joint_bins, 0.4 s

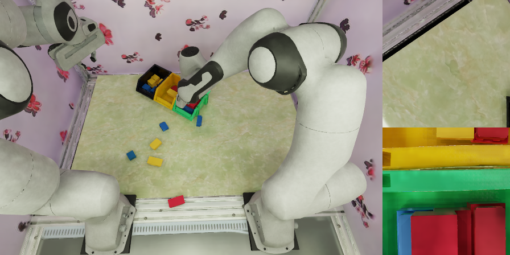R joints 14 32 15 -118 -19 148 33, 507 -13 78, 2 -2 -100, 83 -56 3, 39. L joints -5 -5 14 -129 1 124 -3, 499 390 313, -1 0 -100, 83 -55 -1, 37. Camera -115 1 851, 51 -1 -86, -2 -100 0

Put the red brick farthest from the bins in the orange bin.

125 115 134 116 132 125 120 136 128 128 128 128 128 128 128 124
